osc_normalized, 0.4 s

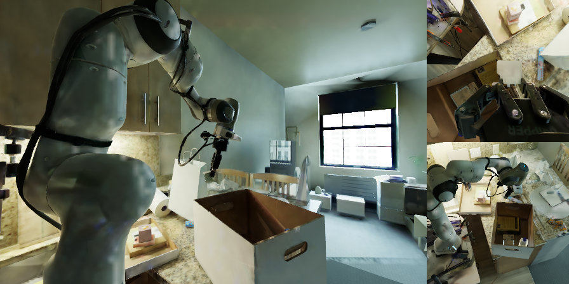R 514 117 363, -18 23 -96, 77 64 1, 36. Camera -107 -349 498, 81 59 1, 59 -81 -1

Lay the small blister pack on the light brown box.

[-0.084, 0.657, -0.254, 0.099, 0.036, -0.129, 1.00]
